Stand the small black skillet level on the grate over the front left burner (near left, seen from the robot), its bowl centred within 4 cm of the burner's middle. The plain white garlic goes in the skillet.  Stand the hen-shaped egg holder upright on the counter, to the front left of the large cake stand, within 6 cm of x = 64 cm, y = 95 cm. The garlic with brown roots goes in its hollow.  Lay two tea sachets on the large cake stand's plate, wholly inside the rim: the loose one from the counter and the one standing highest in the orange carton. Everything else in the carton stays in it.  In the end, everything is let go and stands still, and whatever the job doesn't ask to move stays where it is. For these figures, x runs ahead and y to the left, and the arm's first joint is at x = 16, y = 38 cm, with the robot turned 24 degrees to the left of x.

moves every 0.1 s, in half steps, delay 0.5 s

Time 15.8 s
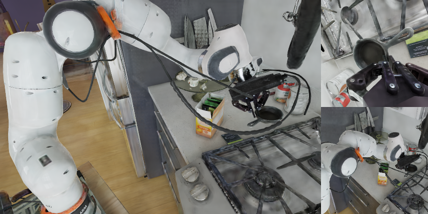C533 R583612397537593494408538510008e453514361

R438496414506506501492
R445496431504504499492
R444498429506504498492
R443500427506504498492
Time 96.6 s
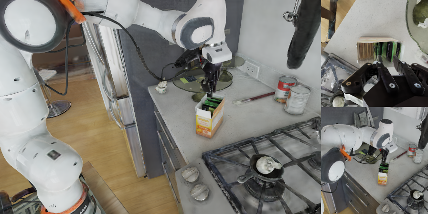C533 R544598419507599511555487582028e438506353

R508524509
R509524511
R508524512
R508526512
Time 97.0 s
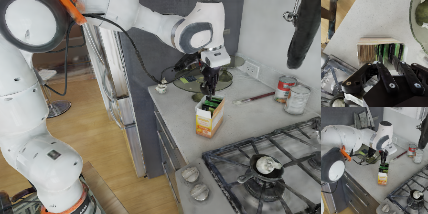C533 R543601418507599511555487582028e438506353

R508528512
R506524513
R506518513
R506512513
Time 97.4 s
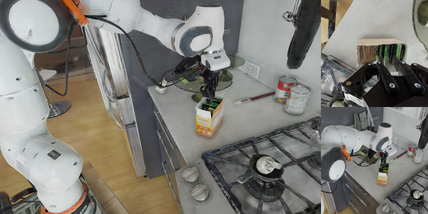C533 R544603418508599510555487582028e439506354

R505510511
R505508511
R505508511
R504508509
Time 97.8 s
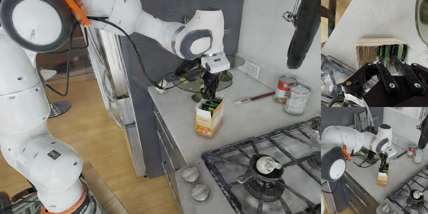C533 R544606418508599510555487582028e440506355

R504506507
R505504504
R504500502
R502502499500498500493
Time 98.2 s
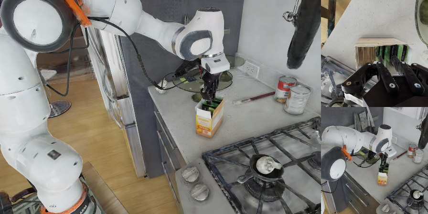C533 R544606419508599511556487582028e440507355

R499502496500498500493
R498502494500500500488
R496502491500500500493
R496502491500500500481
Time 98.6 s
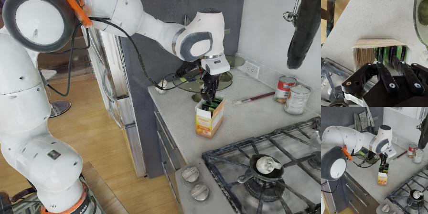C533 R544607420508599512556486582028e440507356

R496502491500500500486
R497500492500500500489
R497500492
R497498492
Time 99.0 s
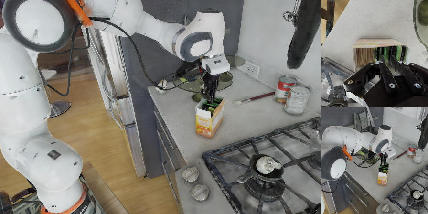C533 R544607420508599512556486582017e440507356

R497498492
R497498495
R495498496
R495498496
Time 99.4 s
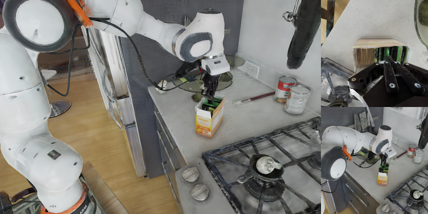C533 R544607420508599512556486582002e440507356

R495498496
R495484496
R495470496
R494458494
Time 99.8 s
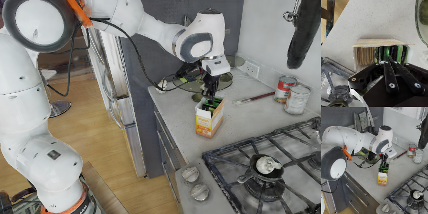C533 R544608419508599512556486582002e440507355

R493452493
R492446491
R495444492
R496432491
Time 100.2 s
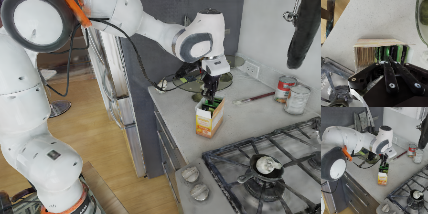C533 R544607419508599512556486582002e440506355

R498420489494504502498
R499412491494504502498
R499408491496506501498
R500420493496506501498
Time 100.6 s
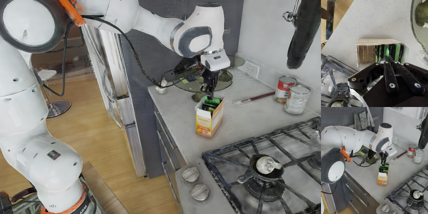C533 R543601418508599514555484582002e438505352

R500436493494506502498
R502460496494506502498
R504478499494508502498
R506490501494508502498
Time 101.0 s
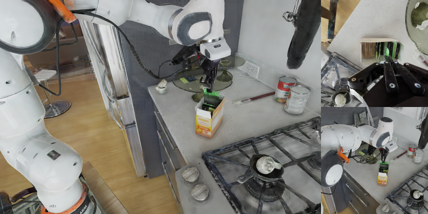C533 R542589416508599514553484583002e435504347

R506496501494508502498
R507496500494508502498
R507496500494508502498
R508494502494506502498
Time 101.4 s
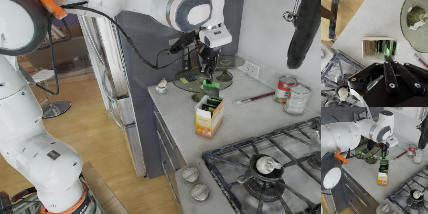C533 R541582416508599515553483583002e434503345

R509496503
R508500504
R507504503
R504504502
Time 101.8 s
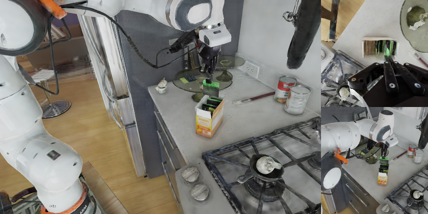C533 R541582415508599514554484583002e434503345

hold
hold
R497496499
R496498498
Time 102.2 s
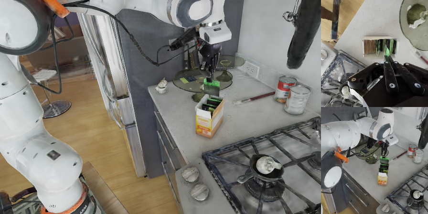C533 R542581416507599512556486582002e434503346

R496498498
R496498498
R496498498
R496498498
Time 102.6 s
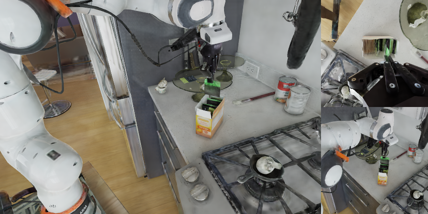C533 R542581416507599511556487582002e435504347

R496498498
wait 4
R499504498
R499504498
R488488515506500494498
R478472529514502488498
R472458556521504481498
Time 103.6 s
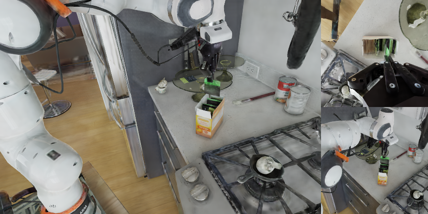C533 R542581416507599511556487582002e434503346

R466454575526506478498
R463458579526506478498
R473474587526508478498
R484488592526508478498
R495498594526508478498
R504512598526508478498
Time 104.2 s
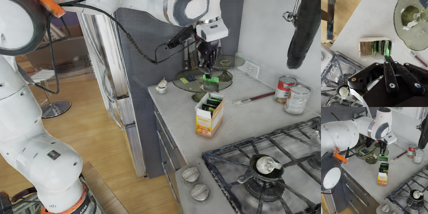C533 R540576421514597518556477580002e432503344

R512520598528508477498
R519526598526510478498
R526536598527510480498
R530540600529510479498
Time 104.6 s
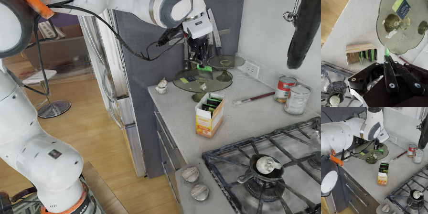C533 R537572433523593529555463575002e429502340

R533544598529508479498
R535548594530510480498
R539550592528510481498
R542550590527508480498
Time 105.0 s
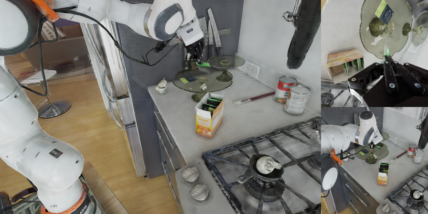C533 R538574447536584540551446567002e429502344

R544554586526508478498
R548558584525506476498
R554556575522508476498
R552540554517506482498
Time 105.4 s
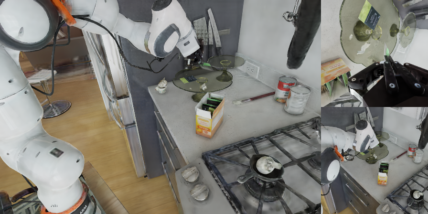C533 R541579459545575549548433557002e432504351

R552540543513506484498
R545534532513506487498
R539532530511504488498
R533530529510502489498
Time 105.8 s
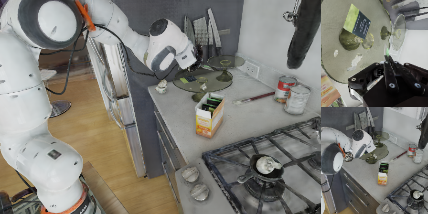C533 R544587470553563557543422545002e437508362

R529528522507502493498
R527524516506502494498
R522522512505502497498
R519514511505502497498
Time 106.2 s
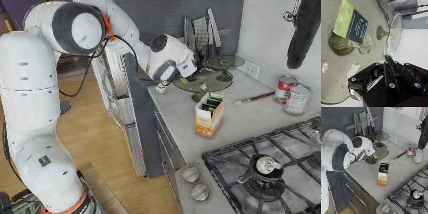C533 R548593476559555560539417539002e445513368

R518514510505502497498
R518516510505502497498
R518520510506502498498
R517516508504504499498
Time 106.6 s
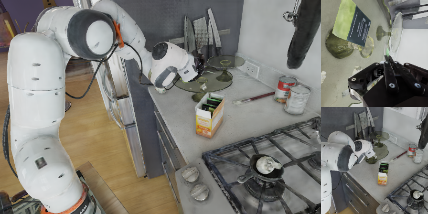C533 R549598478560552560536415538002e450516370

R517512508504504499498
R515506509506504498498
R515502509506504498498
R515502509506504498528
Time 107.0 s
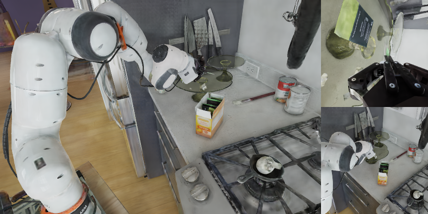C533 R549599478560552561535415538002e451517371

R515504509504504499528
R514504507504502499526
R511504505503502501518
R507502503502502499509
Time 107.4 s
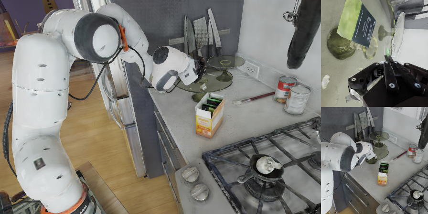C533 R550601478560552561536415538002e452518371

hold
hold
hold
R496498498
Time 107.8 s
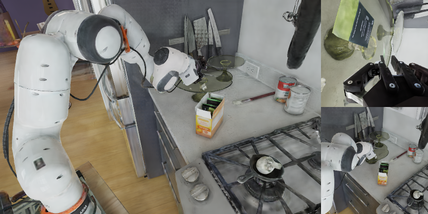C533 R551601479561551561536414536025e453519372

R496498498
R496500498
R496500498
R496500498
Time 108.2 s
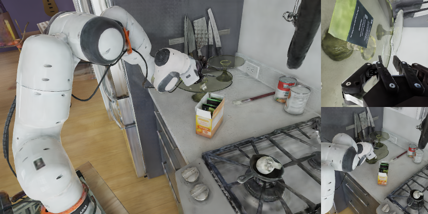C533 R552601479562550561536413535030e454520373

R496498498
R498498497
R498498497
R499498496
R499498496
R499498496
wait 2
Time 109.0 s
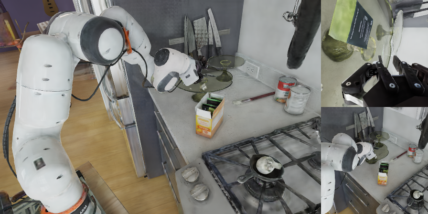C533 R552601479562550561536413535030e454520373

R498502497
R496502498
R496504498
R496502498
hold
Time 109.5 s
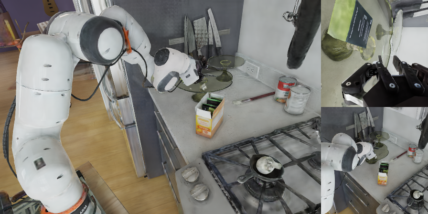C533 R552601479562550561535413535030e454520373

hold
R490492488
R479484478
R471472471
R465462465
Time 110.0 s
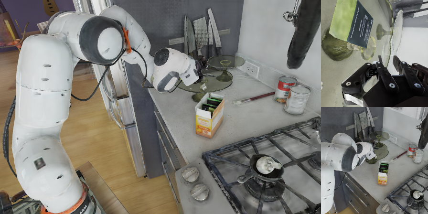C533 R552601479562550561535413535030e453520373

R464442464
R464426464
R466412467502500503540
R468404473501498504540
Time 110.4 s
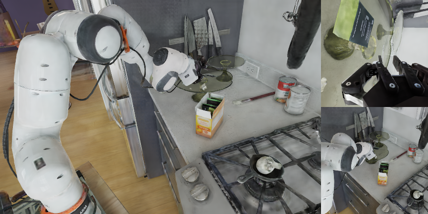C533 R550600477562550560535414536030e451518371

R472418480499498506540
R478436485498498504540
R484464494498498504536
R490488499498498501528
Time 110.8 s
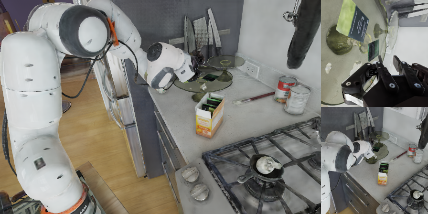C533 R546590473563549560534413535032e445512366

R497504502498498501519
R499512503498498501511
R502510503
R503506505
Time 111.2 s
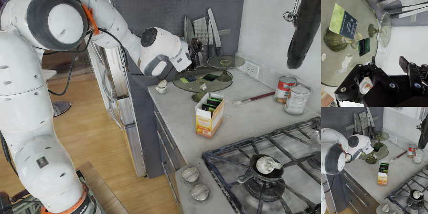C533 R543577470562549561536413534066e437508361

R504502507
R504502507
R504502507
R503504505
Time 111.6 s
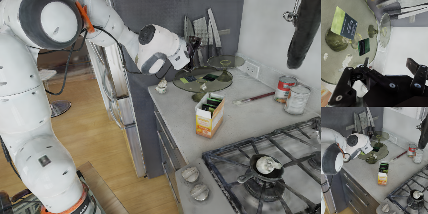C533 R542578469562550561536413535085e436507359

R503502505
R503502505
R502500503
R502498503
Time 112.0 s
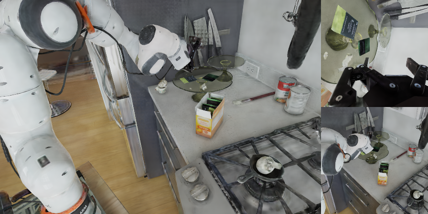C533 R542578469562550561535413536085e436507359

R502496503
R502496503
R502496503
R502498503
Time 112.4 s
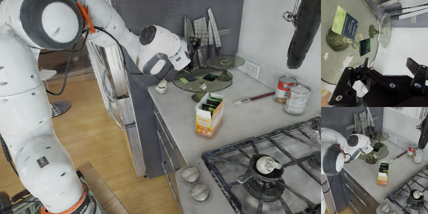C533 R542578469561550561536414535085e436507359

hold
hold
hold
hold
hold
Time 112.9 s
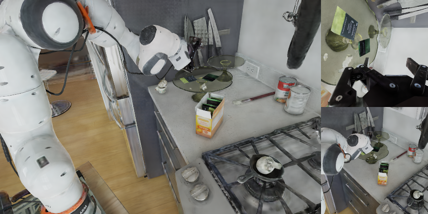C533 R542578470561550561536413535085e437507360

hold
hold
hold
hold
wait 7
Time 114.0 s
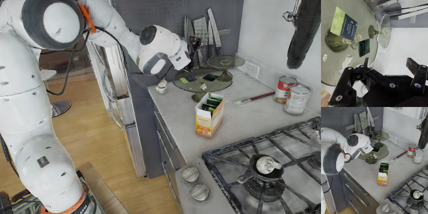C533 R542578470561550561536413535085e437507360

done
